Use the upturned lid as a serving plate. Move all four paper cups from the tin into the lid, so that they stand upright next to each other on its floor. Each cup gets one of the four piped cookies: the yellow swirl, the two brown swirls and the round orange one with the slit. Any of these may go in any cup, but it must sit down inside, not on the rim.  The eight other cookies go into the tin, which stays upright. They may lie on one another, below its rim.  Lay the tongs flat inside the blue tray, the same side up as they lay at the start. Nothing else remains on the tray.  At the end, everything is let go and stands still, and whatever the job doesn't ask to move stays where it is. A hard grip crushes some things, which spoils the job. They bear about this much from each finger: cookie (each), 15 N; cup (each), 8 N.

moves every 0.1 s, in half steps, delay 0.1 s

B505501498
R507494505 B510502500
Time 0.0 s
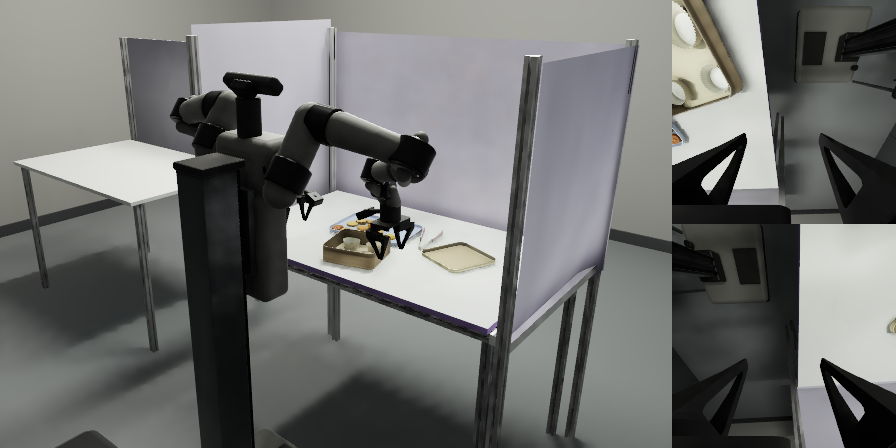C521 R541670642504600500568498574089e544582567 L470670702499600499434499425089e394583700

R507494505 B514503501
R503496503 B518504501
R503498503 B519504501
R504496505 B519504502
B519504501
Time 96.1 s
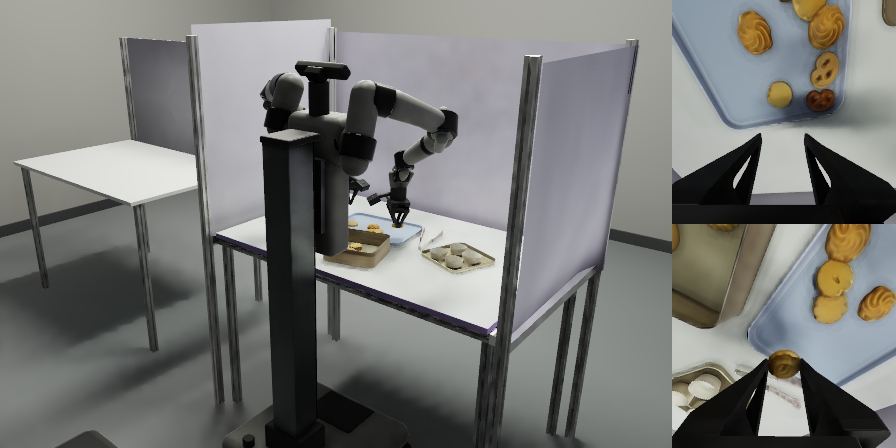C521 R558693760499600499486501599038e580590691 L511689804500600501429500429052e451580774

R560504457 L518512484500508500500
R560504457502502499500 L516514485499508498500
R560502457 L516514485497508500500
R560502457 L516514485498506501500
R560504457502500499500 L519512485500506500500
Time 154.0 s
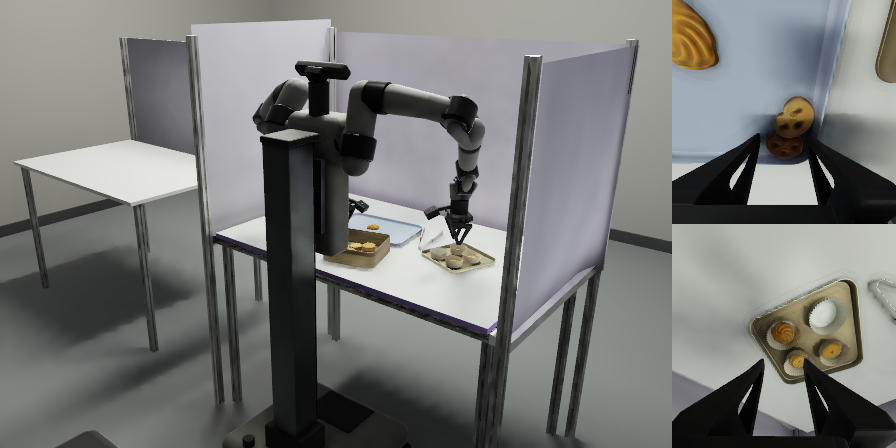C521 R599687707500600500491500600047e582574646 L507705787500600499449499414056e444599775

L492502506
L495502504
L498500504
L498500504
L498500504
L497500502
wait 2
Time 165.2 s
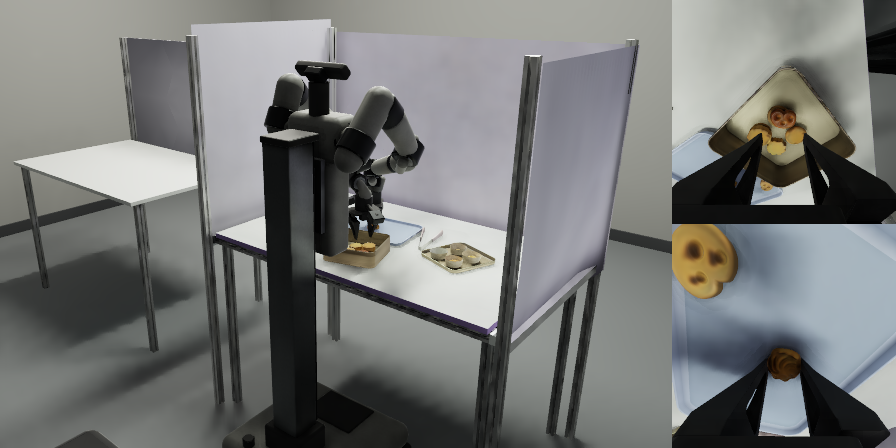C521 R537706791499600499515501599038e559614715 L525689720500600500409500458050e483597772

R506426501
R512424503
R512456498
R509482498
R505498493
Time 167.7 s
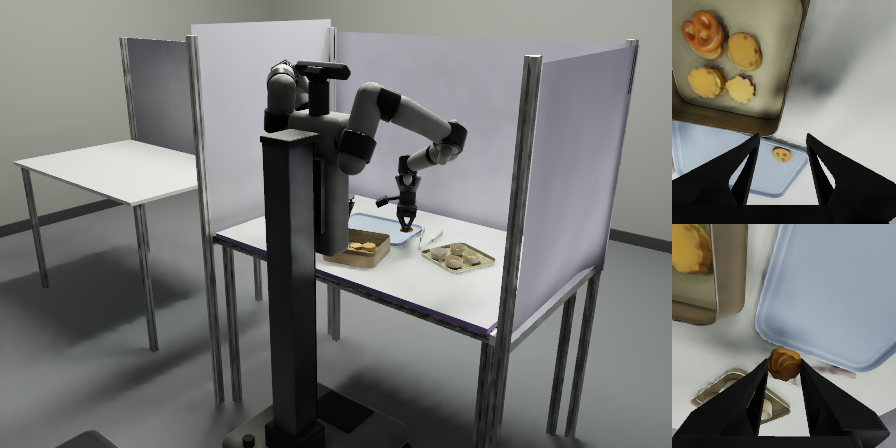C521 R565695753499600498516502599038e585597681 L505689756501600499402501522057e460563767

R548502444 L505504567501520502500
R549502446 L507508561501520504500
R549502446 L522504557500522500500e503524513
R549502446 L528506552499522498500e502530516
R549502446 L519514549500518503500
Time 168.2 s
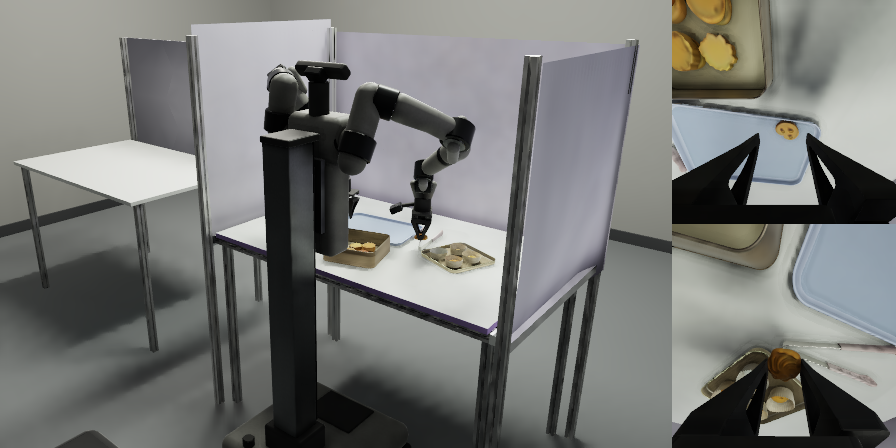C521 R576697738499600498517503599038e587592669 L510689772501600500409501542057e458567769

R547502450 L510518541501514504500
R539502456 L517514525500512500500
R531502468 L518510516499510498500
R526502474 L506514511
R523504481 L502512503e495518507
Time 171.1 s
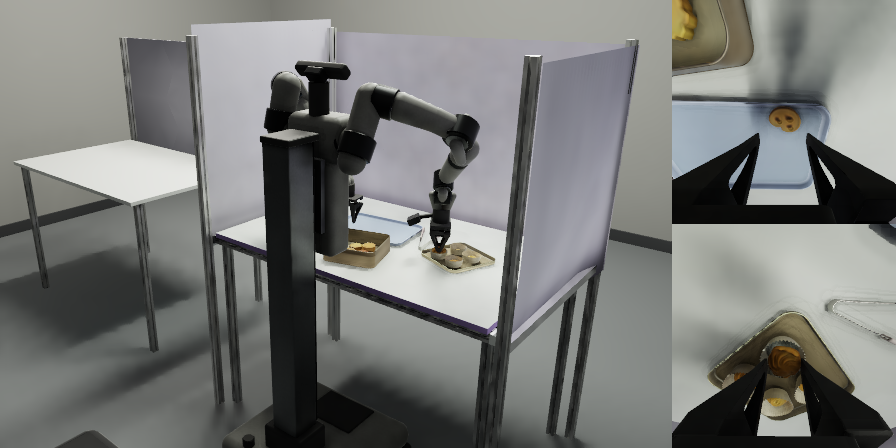C521 R588701723499600499516501599042e587588659 L512698781500600501414499551057e462577773

R499460498 L497526492
R500452500 L499518496
R510464500 L499512496
R505472496 L499510496
R499474496 L499510496
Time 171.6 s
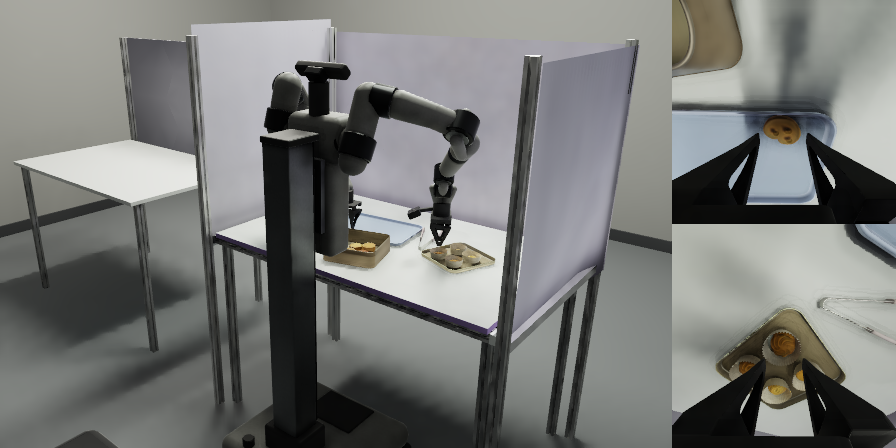C521 R588695724499600500516500599045e587584657 L511703781500600501414499552057e463581774

R502472499 L499510496
R505478496 L499508496
R502482496 L500508497
R499484496 L500506497
R500484497 L502506496
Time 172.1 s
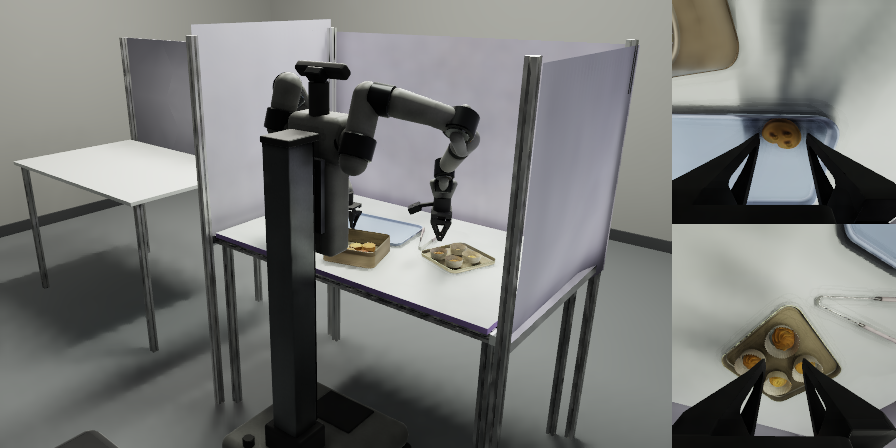C521 R589690724499600500517500599045e586582655 L511704781500600501414499552057e463582774

R499484496 L502506496
R498484497 L500506497
R498488497 L500504497
R499492496
R499494496
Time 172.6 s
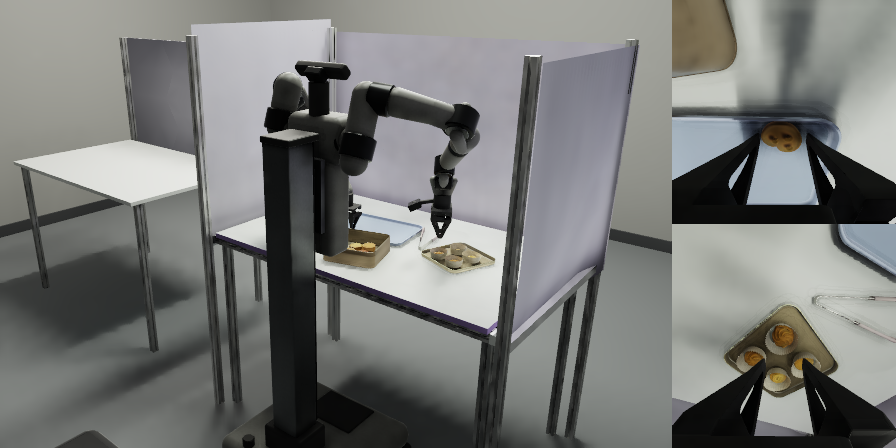C521 R589688724500600500517500599045e586580655 L511705781500600501414499552057e464583774

R499496496
hold
hold
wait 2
L500500500500500500487
L499500498500500500487
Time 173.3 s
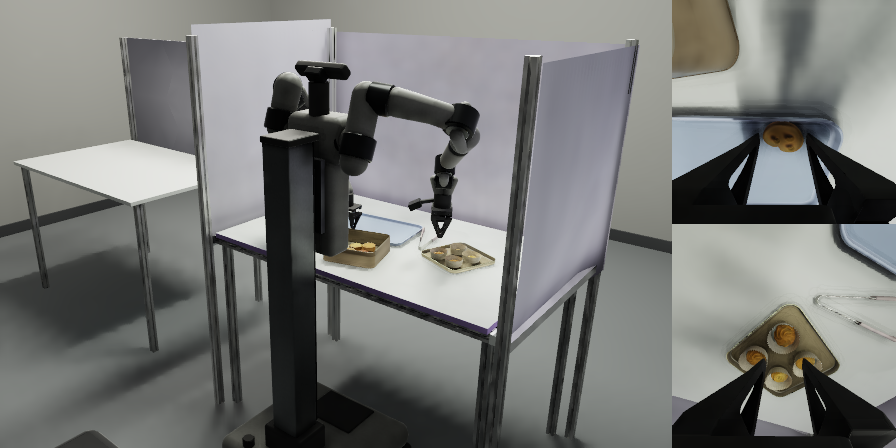C521 R589688724499600499517501599045e586580654 L511705781500600500415500552054e464583774

L500500500500500500492
hold
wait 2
L503472500
L507442502
L514422504
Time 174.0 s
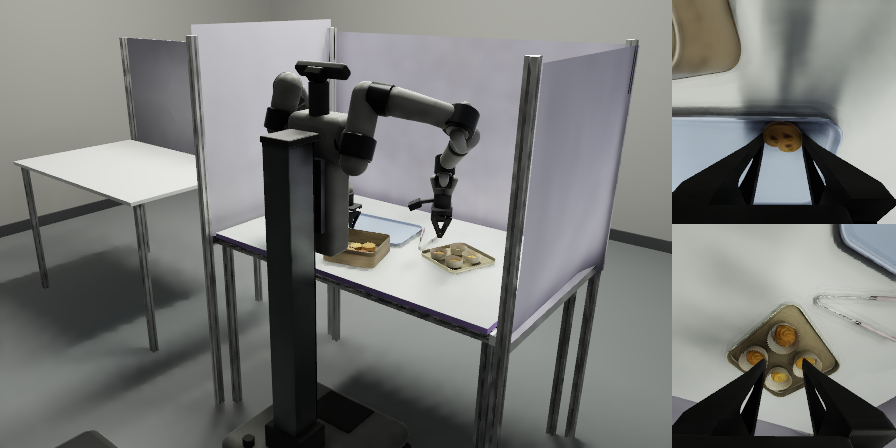C521 R589688724499600499517501599045e586580654 L512703780500600500415500553046e463581774

L511420514
L506452508
L507478505
L503494500
L502496499
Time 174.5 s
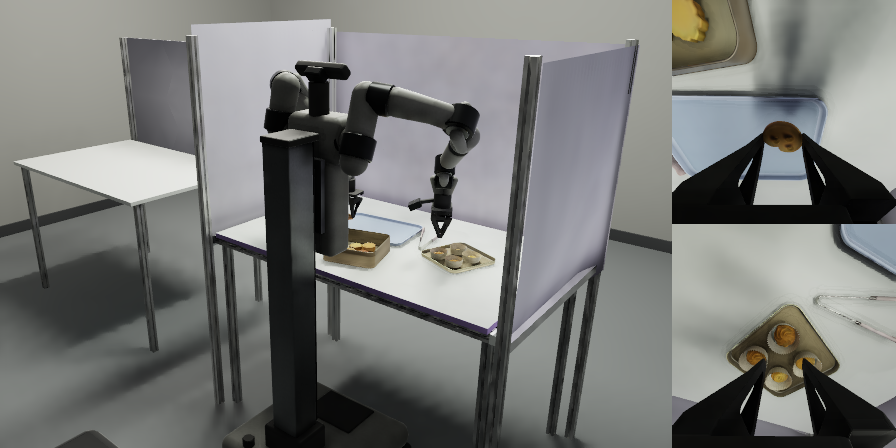C521 R589688724499600499517501599045e586580654 L513692782500600501415500553046e461573772

L502496499
L502496499
L503496498
L503498498
hold
hold
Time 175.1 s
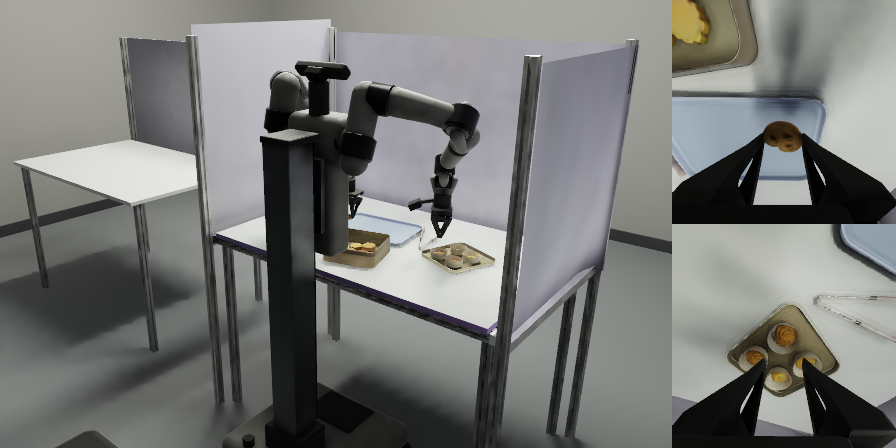C521 R589688724499600499517501599045e586580655 L513692781500600500415500552046e460573772

hold
R497502518502484499523 L501492489500490500500
R495504535502466499523 L503486475500480500500
R496506547502460499514 L505486458500470500500
R497504548502460499500 L503490449501464502500
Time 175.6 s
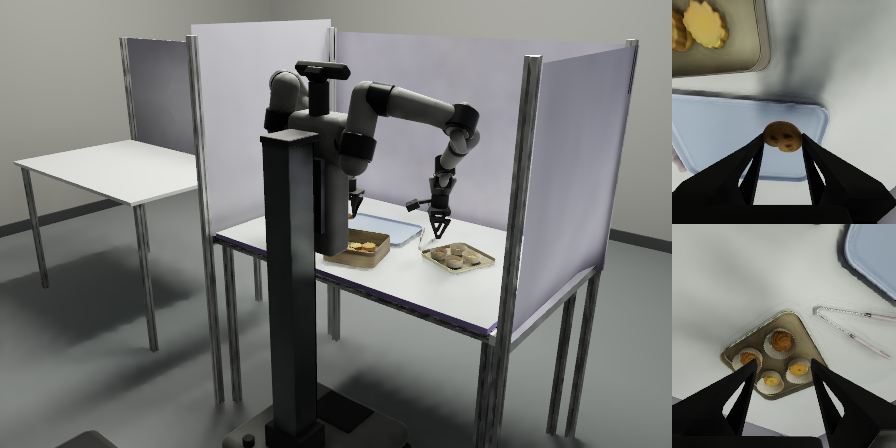C521 R586688726498600499502501600066e586581657 L514690777500600499410500544046e459572772

R497504551502460499500 L501494440501462502500
R493508546499460498500 L497498438501462502500
R493510546500460497500 L494502441501462502500
R492508547502460499500 L497504441498464501500e489518506
R493510546501462502500 L495506440498464501500e492526509
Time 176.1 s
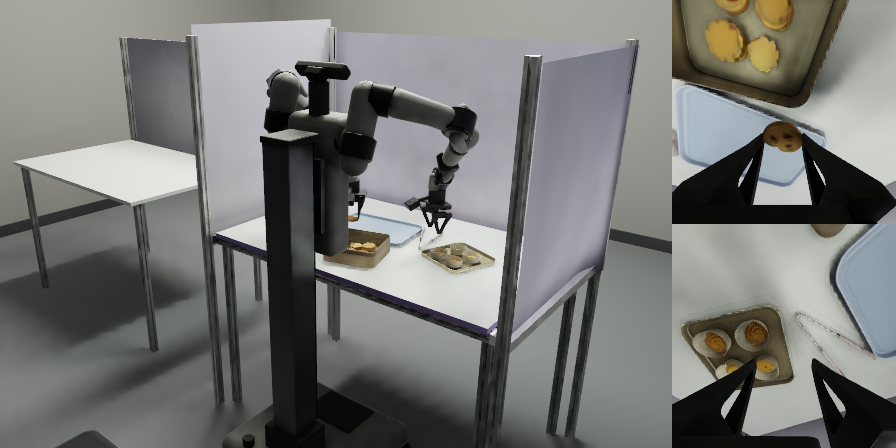C521 R586688738500600499467501594068e587584666 L516688763501600501401500511046e456572771

R492510547501462502500 L497506436498462501500
R489512544500462500500 L504504438500464500500
R486512547501462502500 L505506439499466498500
R487510548504464502500 L509508437499468498500
R487510548503464500500 L506510437497468500500
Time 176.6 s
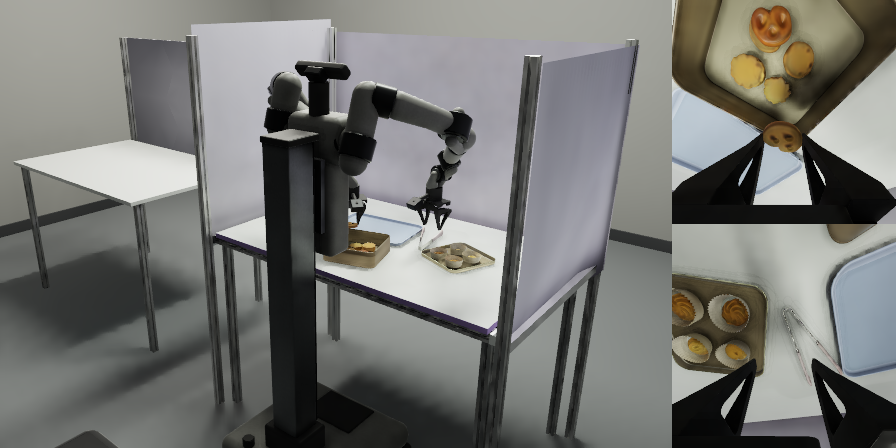C521 R585689748500600499437501578068e586589677 L515689749499600501403499477046e457579774

R485512545501464502500 L505516455497480500500
R483510547502464503500 L502522473499490498500
R486512537501472504500 L501530492
R487514526500480503500 L503534498
R488514517501486502500 L502534503
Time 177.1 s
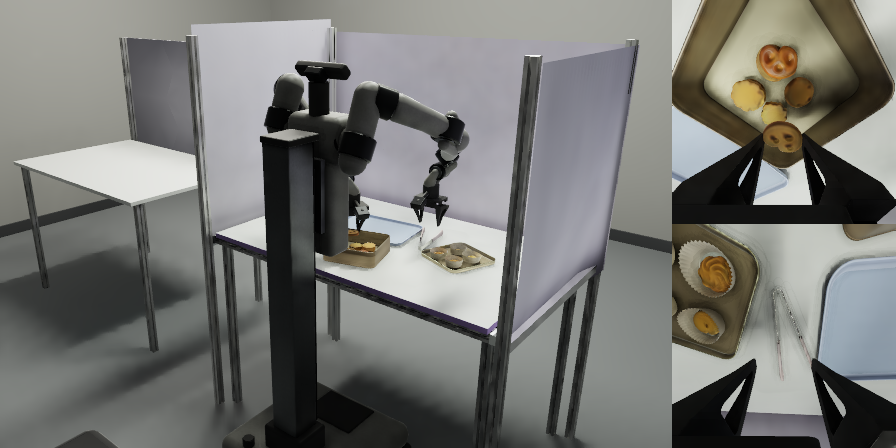C521 R584690757500600499418501557068e583593688 L516693740499600499406499465046e461589775

R490512513501490502500 L501526502
R495512509 L501522502
R497512505 L501520502
R494514502 L501518504
R494512502 L501516504
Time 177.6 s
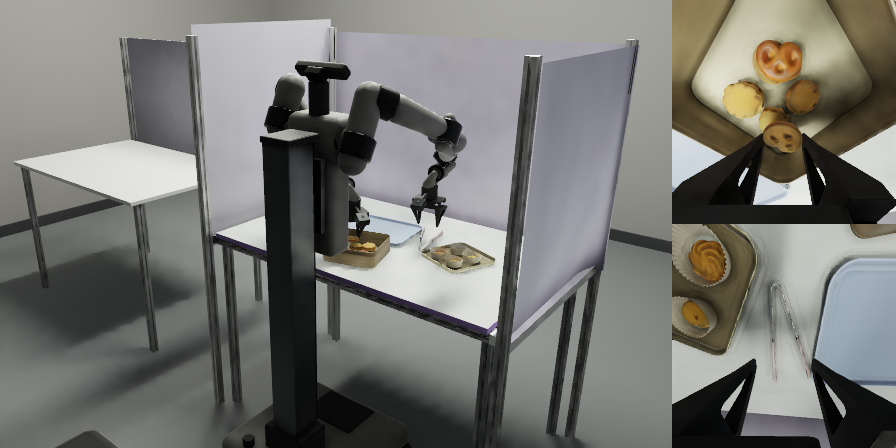C521 R584692759501600499415501552068e582595691 L516698740499600499407499464046e463593776

R495512504 L501514502
R495512504 L501516502
R495512504 L501516502
R495510504 L501512502
R495508504 L500508500
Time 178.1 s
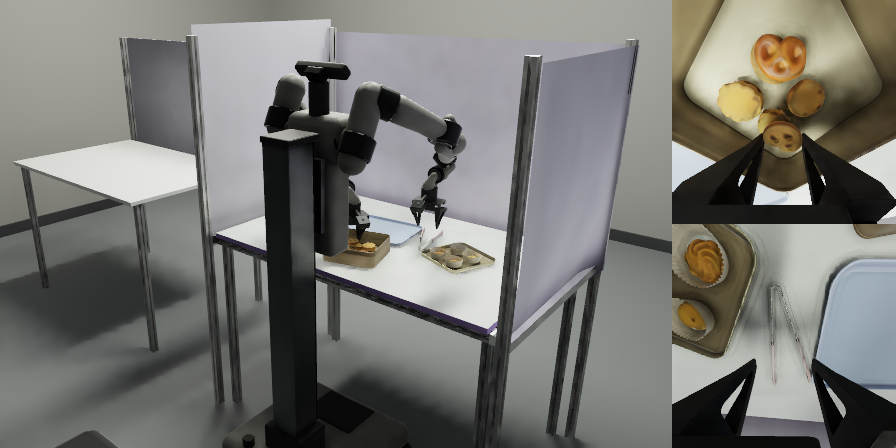C521 R583693759501600499414501552068e582596691 L516701741499600500407499464046e463595776

R497506505 L501506502
R497506505 L500506503
R497504502 L500506503
L500504503
L497504500
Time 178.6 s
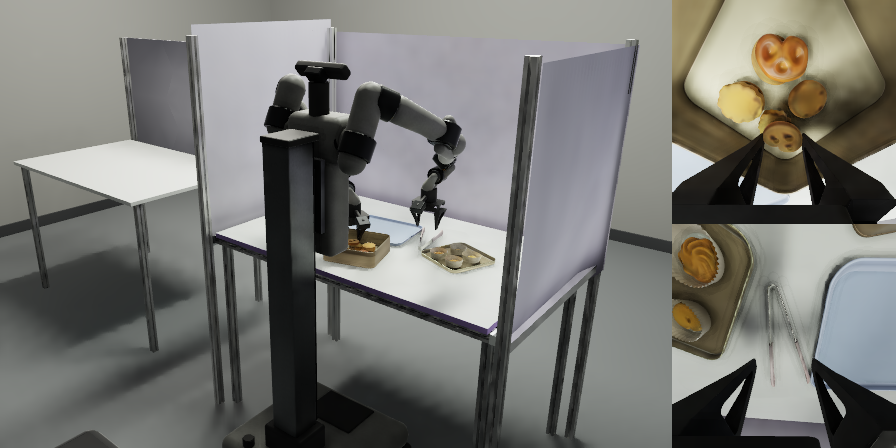C521 R583694759500600499414500552068e582597692 L516701741500600500407500464046e463596776

hold
hold
hold
hold
R500510500500496500500 L500500500500500500508
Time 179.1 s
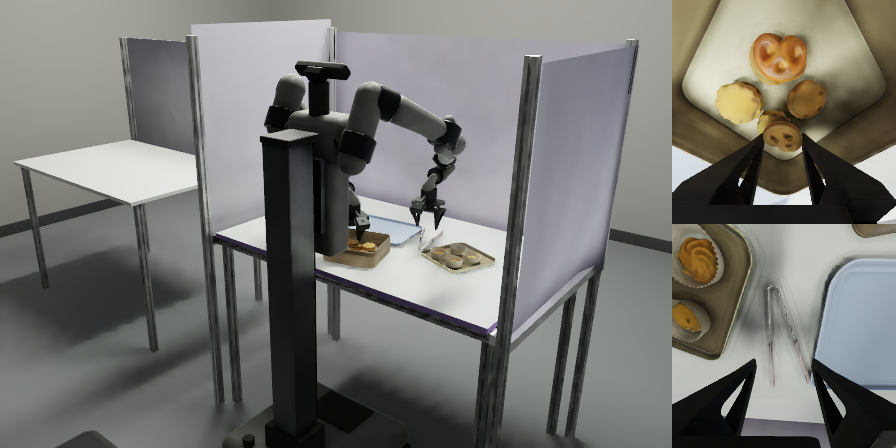C521 R583694759500600499414500552068e582597692 L516701741500600500407500464046e463596776

R502520499500492500500 L500500500498500501508
R499526496498490501500 L501474502500500500506
R498526494498490501500 L501450502
R498524497498490501500 L503436495
R498522497498490501500 L499442496
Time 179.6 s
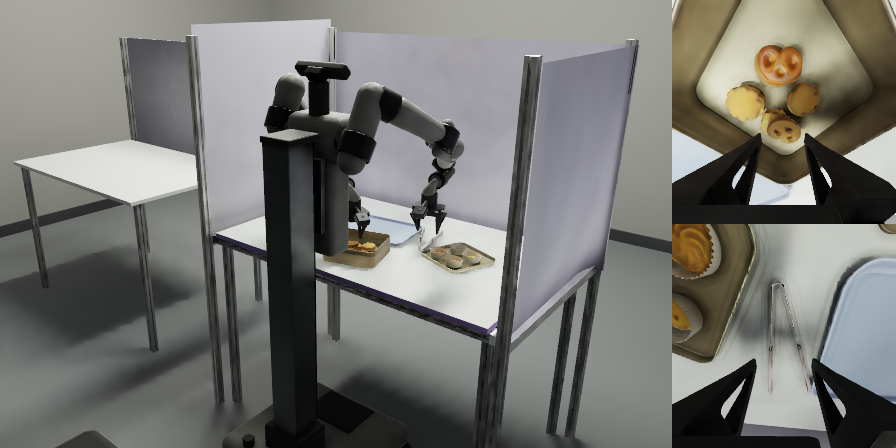C521 R584699759500600500411500546068e581600693 L516696740500600500406500466053e463593776

R498514497 L501462494
R496514498 L506476488
R500514500 L505484478
R499516498 L508484471
R498512497 L508488478
